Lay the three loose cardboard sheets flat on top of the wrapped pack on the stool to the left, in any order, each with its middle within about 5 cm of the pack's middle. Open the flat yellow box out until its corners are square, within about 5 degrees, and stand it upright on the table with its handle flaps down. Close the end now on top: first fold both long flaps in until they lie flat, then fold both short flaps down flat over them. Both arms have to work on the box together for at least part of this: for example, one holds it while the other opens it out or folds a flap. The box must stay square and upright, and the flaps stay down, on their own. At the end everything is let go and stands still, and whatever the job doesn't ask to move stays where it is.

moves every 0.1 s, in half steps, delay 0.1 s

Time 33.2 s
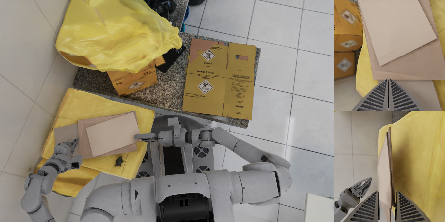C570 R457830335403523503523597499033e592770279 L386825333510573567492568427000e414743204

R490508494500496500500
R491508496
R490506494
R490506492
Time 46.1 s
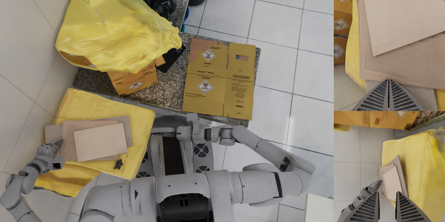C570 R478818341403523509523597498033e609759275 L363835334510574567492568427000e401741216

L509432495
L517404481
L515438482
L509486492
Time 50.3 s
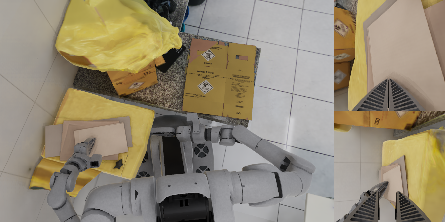C570 R478818341403523509523597498033e609759275 L402837337509573568491568427000e428753206

L479500503
L474500504
L473500505
L473500505
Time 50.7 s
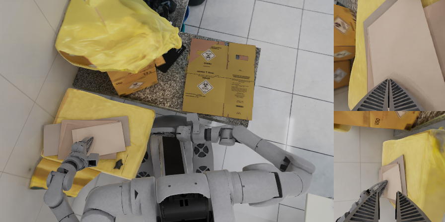C570 R478818341403523509523597498033e609759275 L399837338509573568491568428000e425753207

L474500504
L478500502
L486502499
L493502500
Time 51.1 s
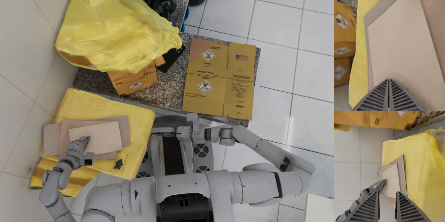C570 R478818341403523509523597498033e609759275 L395836339509573568491568428000e423753208

L495486499
L496472498
L504432491
L515404482
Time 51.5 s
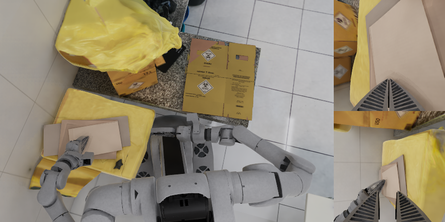C570 R478818341403523509523597498033e609759275 L395830338509573567492568427000e423752207

L512436486
L507484496
hold
hold
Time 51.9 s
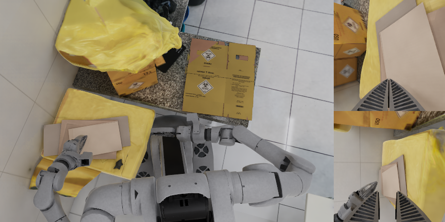C570 R478818341403523509523597498033e609759275 L396823336509573567491568427000e424749204

L500500500
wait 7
L513510499e504502500
L547532500496502500500e521510499
L592552502493502500500e541518499
L624552510495502499500e562524498
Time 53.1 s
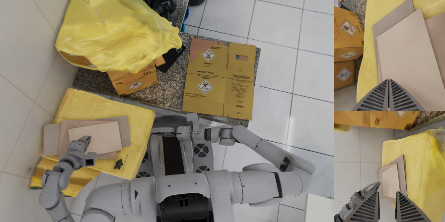C570 R478818341403523509523597498033e609759275 L406829336510575565490566425000e428751204

L640536522e575524498
L638510533503498498500e579522500
L618486539508496498500e577516501
L587472537509494499500e564510502
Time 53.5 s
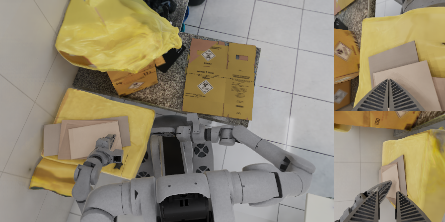C570 R478818341403523509523597498033e609759275 L434834342511575566490566426000e441755204

L549474524506496499500e542504501
L518486510e519502500
L504496502
hold
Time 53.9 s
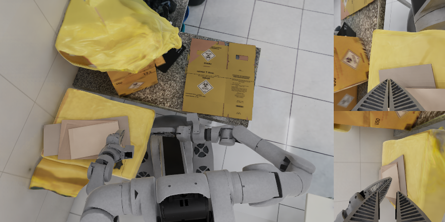C570 R478818341403523509523597498033e609759275 L440831345510573568492568427000e447757204

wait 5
L500520500
L499544503
L501560502
L501560502e479504508
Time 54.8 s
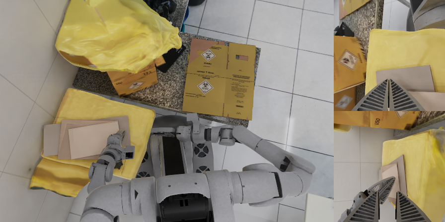C570 R478818341403523509523597498033e609759275 L440837346510573568492569428000e447757205

L499538503e480502505
L494520501
L497508506
L499508505
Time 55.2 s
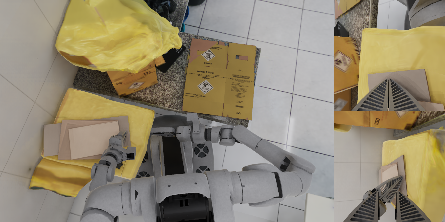C570 R478818341403523509523597498033e609759275 L440842346510573568492569428000e445758207

L504506500
L509506495
L514506489
L517508485
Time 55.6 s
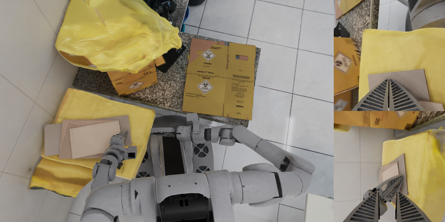C570 R478818341403523509523597498033e609759275 L442842347510572568492569428000e445758207

L516506484e495488487
L512506486e490488487
L505506488
L500506493
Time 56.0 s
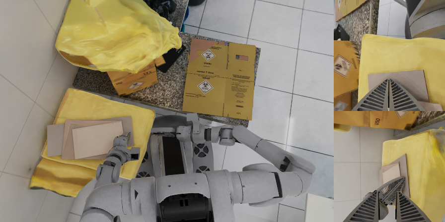C570 R478818341403523509523597498033e609759275 L445842345510572568492569428000e445757205

L499490494
L497476495
L506436487
L513408478
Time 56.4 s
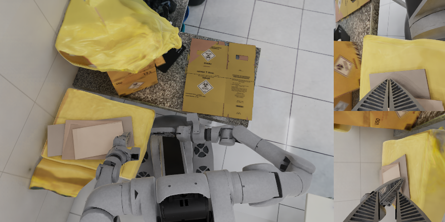C570 R478818341403523509523597498033e609759275 L446837344510573568491568427000e446756203

L510436482
L503482494e493488488
L501504497e490494494
L500504500
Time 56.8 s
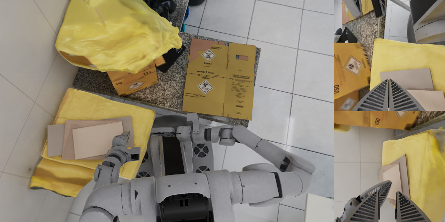C570 R478818341403523509523597498033e609759275 L447829343510573568491569428000e447753200

L500500500
hold
hold
hold
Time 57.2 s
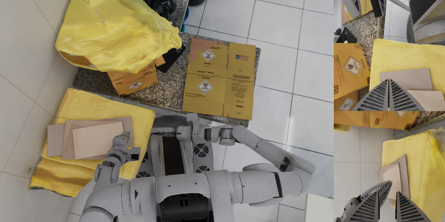C570 R478818341403523509523597498033e609759275 L447829342510573568492568428000e446753200

hold
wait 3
R500500512500504500500e496504498
R497496541503510498500e488512495
R494492585508518498500e473522493
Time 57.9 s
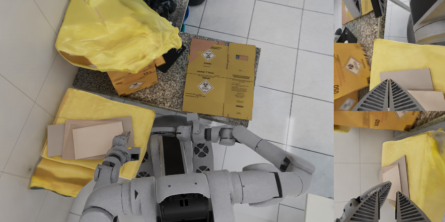C570 R479819344404525512525597498033e607761274 L447829342510573568492568428000e446753200

R501486625510528497500e458532488
R524492655509538492500e448538479
R554496675506548490500e440538473
R596506683499558491500e433538465
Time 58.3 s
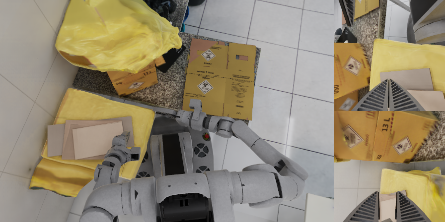C570 R485815376412528538529596498033e599766272 L447829342510573568492568428000e446753200

R644524673492566491500e430536460
R689550647482570490500e430530456
R725574606476570491500e431524455
R745598558470570492500e433518454
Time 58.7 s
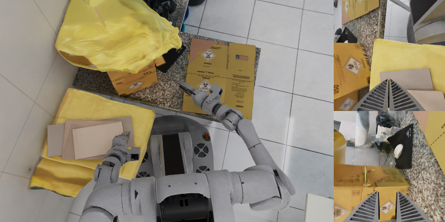C570 R524822409442539572531592475033e587772264 L447829342510573568492568428000e446753200

R744616505465568495500e439512452
R723618461464560498500e449508456
R690610437467550499500e457504463
R640590431474538499500e467502471
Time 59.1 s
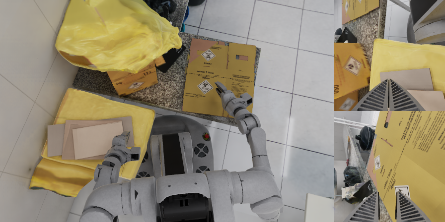C570 R571843406476558578517581444033e577774257 L447829342510573568492568428000e446753200

R582558450484522500500e480500482
R530528476493508500500e490500492
R505510492
R500506496
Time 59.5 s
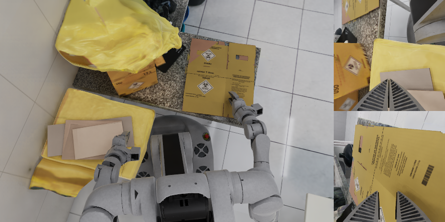C570 R581849400484563576512577438033e574774254 L447829342510573568492568428000e446753200

R501504497
R501504497
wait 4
R500504500500500500467
R502506499500500500467
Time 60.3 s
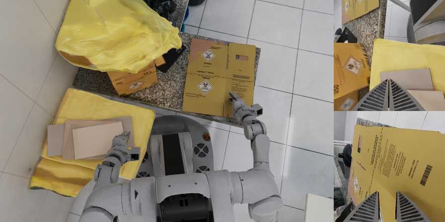C570 R582851399484564575512577437014e574774254 L447829342510573568492568428000e446753200

R500506500501500502486
R498504501
R498504501
R499502503
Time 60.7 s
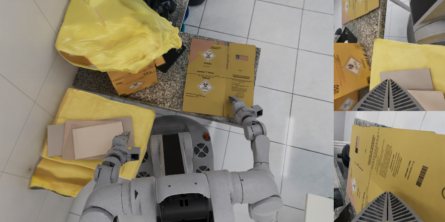C570 R582852398484564575511577437000e574774254 L447829342510573568492568428000e446753200

R499504503
R498502504
R498502504
R498502504
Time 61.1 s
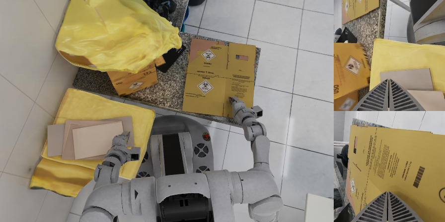C570 R583854398484564575511577437000e574774255 L447829342510573568492568428000e446753200

R497502502
R497502502
R497504502
R495504503
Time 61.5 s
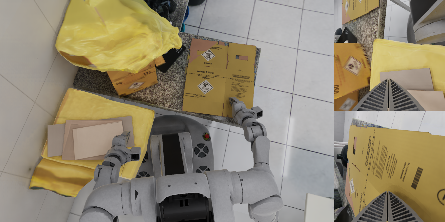C570 R583855398484564575511577437000e574774255 L447829342510573568492568428000e446753200

R495504503
R496504505
R496504505
R495502503
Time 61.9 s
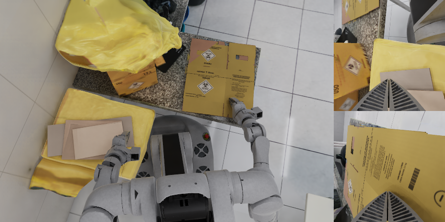C570 R583857398484564575511577437000e574775255 L447829342510573568492568428000e446753200

R497502502
R497502502
R495504503
R493504504
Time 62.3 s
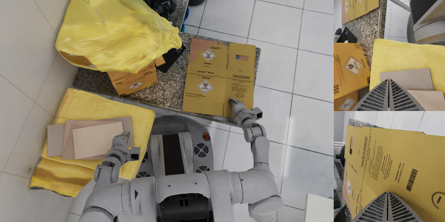C570 R583858397484564575511577437000e574775255 L447829342510573568492568428000e446753200

R496502505
R496502505
R496504505
R500500500
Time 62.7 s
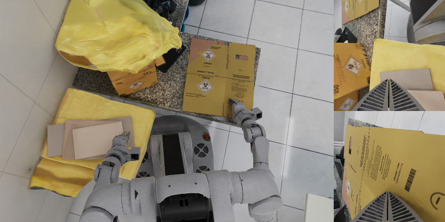C570 R583859398484563576510577438000e574775256 L447829342510573568492568428000e446753200

R500500500
hold
hold
R500506500
R500510500
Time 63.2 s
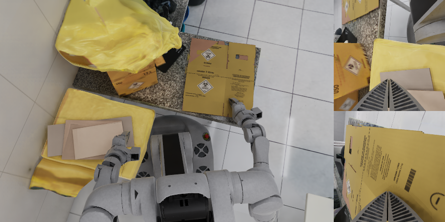C570 R583859398484563576511578438000e574775256 L447829342510573568492568428000e446753200

R502510487
R501508474
R501508467
R502508464
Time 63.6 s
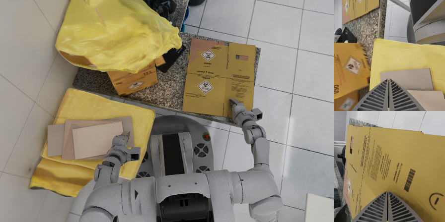C570 R584859396484562576511578439000e575774254 L447829342510573568492568428000e446753200

R504510463
R503510466
R502508464
R501508462
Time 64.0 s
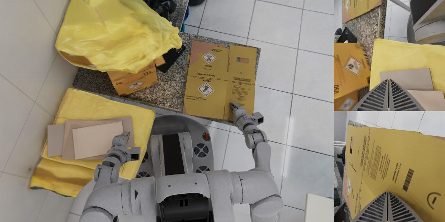C570 R585859391484562577511578439000e575773249 L447829342510573568492568428000e446753200

R500508465
R500510465
R501508462
R502508464
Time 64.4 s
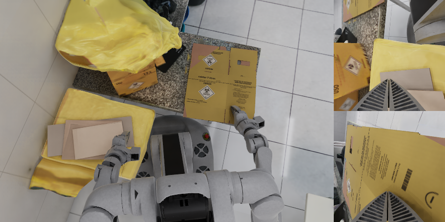C570 R585859385484562577511578439000e575772245 L447829342510573568492568428000e446753200

R500510465
R500510468
R501508469
R502508471
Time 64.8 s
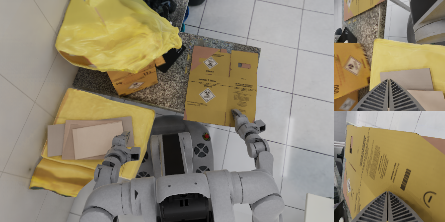C570 R586859381484562577511578439000e575771241 L447829342510573568492568428000e446753200

R501510474
R499510475
R499508475
R500508477
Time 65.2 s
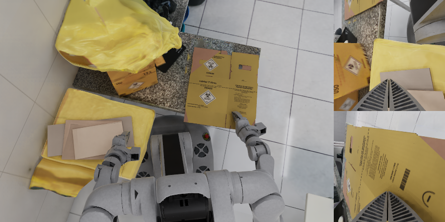C570 R586859378484562577511578439000e575770238 L447829342510573568492568428000e446753200

R499508479
R500508481
R499508482
R500508484
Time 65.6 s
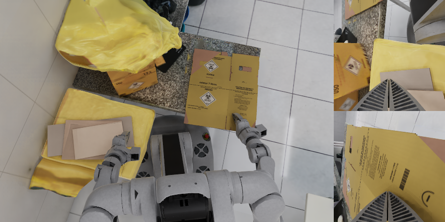C570 R586859376484562576511578439000e575769236 L447829342510573568492568428000e446753200

R500508484
R500508484
R500508484
R500508484
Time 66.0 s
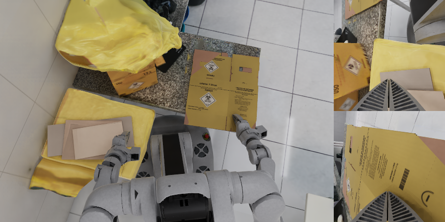C570 R586859374484562577511578439000e576768235 L447829342510573568492568428000e446753200

R500508484
R500508484
R500508484
R500508484
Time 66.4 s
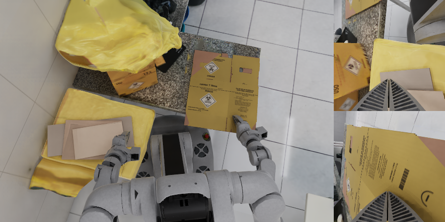C570 R587859373484562577511578439000e576768234 L447829343510573568492568428000e446753200

R500508484
R500508484
R499508487
R498508489
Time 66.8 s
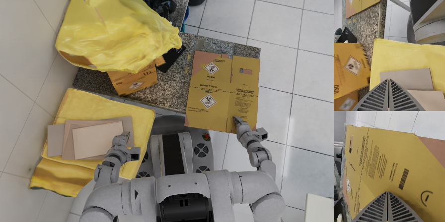C570 R587859371484562577511578439000e576767233 L447829343510573568492568428000e446753200

R499508491
R499508491
R499508491
R498508492
R498508492
R499508491
R496488489
R495468487498502501500
R476450475504502502516
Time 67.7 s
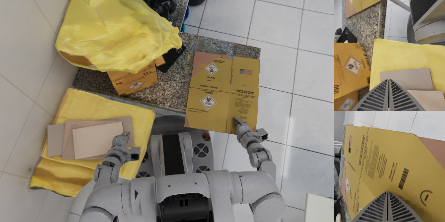C570 R586857369484564575512577437000e574766230 L447829343510573568492568428000e446753200

R462444462508504502516
R450446446508504502513
R442446441508504502500
R443444438509504504500
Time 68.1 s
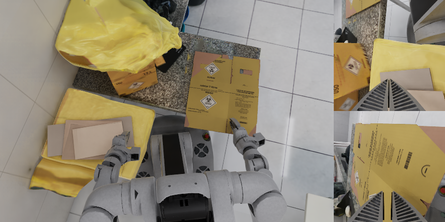C570 R577846361485559579510581442015e568759218 L447829343510573568492568428000e446753200

R446444439509504504500
R447444438508504502500
R446444439510504501500
R447444438510504501500
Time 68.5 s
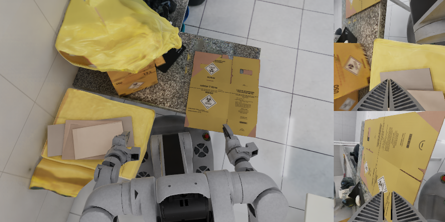C570 R565835349485553583508585447015e560747205 L447829343510573568492568428000e446753200

R450444439508504502500
R473466462
R496488486
R501494502
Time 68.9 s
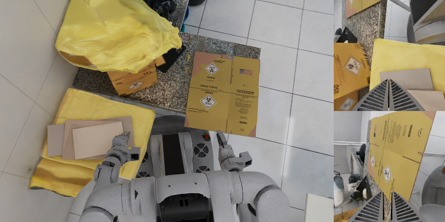C570 R558829341486551585506586450015e555737198 L447829343510573568492568428000e446753200

R500492504
R500494504
R500494504
R499496503
R499496503
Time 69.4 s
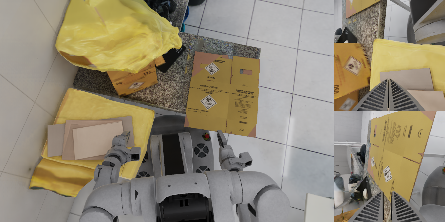C570 R559828341486550585506586450015e554736198 L447829343510573568492568428000e446753200

hold
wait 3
R500504500e501502502
R501514502503500501500e501510506
R503530505504502502500e500520512
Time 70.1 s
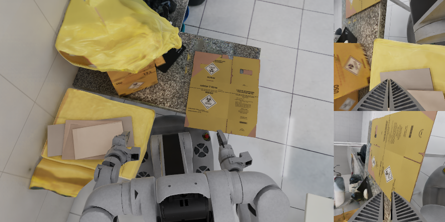C570 R558828342486549586506587451015e554738199 L447829343510573568492568428000e446753200

R504546507505502501500e500530519
R505554509507504500500e499536526
R505564509508504502500e499542531
R503570512511504503500e499550538
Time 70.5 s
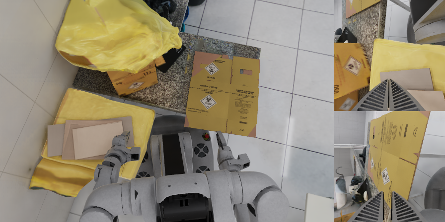C570 R559838343487545589503589455015e554744203 L447829343510573568492568428000e446753200

R503574512513502502500e499554545
R498574513512502500500e497554550
R498572513512502500500e498554555
R494566513514502501500e496554560
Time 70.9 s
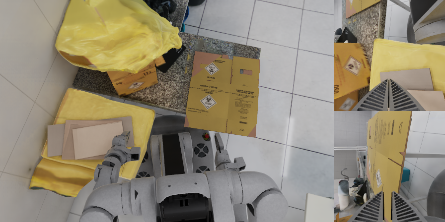C570 R559852345489536592502593463015e553753212 L447829343510573568492568428000e446753200

R490562511514502501500e496552565
R487556510513500502500e496548565
R486548511512498500500e497544567
R487538510513498499500e497540567
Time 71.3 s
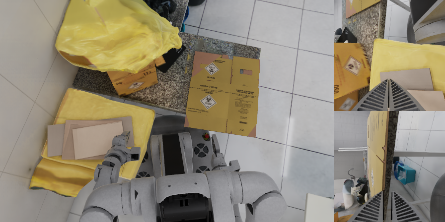C570 R556863346489527596501596473015e552762224 L447829343510573568492568428000e446753200

R488530507513500499500e496536565
R485522506512498500500e496530560
R485516506509498499500e496524553
R490510506509498499500e498520548
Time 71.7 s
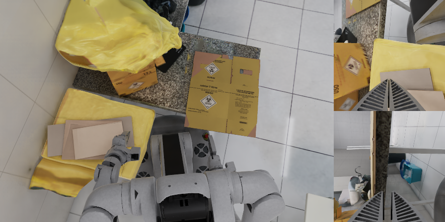C570 R553867347488519597501598481015e551768235 L447829343510573568492568428000e446753200

R490506503507498500500e498516540
R492504502e499510531
R499502503502500499500e500506519
Re502504511
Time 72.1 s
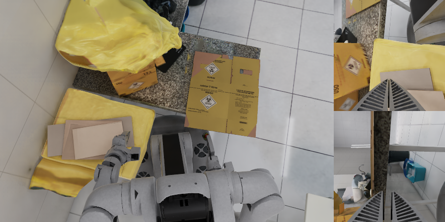C570 R550868347486515598502599485015e551771241 L447829343510573568492568428000e446753200

R503502501
hold
R504502500
R504502500
